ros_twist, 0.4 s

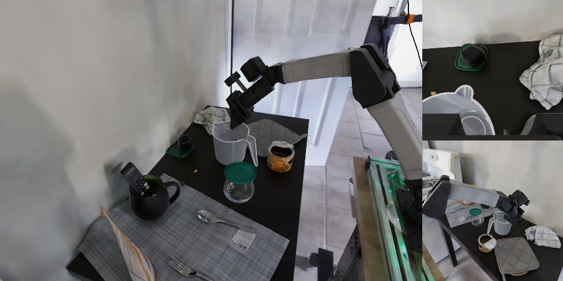R 547 -168 103, 70 12 -70, 5 -99 -13, 26. Camera 317 551 558, 34 -75 -57, -92 -39 -3

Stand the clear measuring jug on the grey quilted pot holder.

twist: {linear: {x: 0.001, y: 0.000, z: 0.000}, angular: {x: 0.00, y: 0.00, z: 0.00}}
gripper: {position: 0.026}
